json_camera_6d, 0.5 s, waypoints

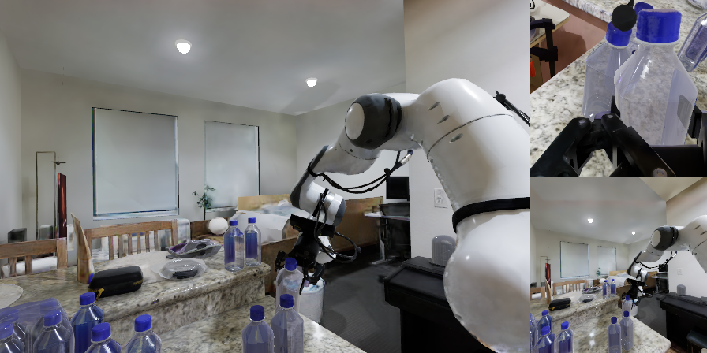R 64 287 681, -44 46 -77, -90 -18 40, 57. Camera 444, -2 -100 1
{"arm": {"position": [0.064, 0.287, 0.681], "rotation": [-0.043, -0.871, -0.490, -0.896, -0.183, 0.404], "gripper": 0.057}}

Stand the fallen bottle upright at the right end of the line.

{"arm": {"position": [0.116, 0.332, 0.626], "rotation": [-0.103, -0.988, -0.112, -0.813, 0.019, 0.582], "gripper": 0.017}}
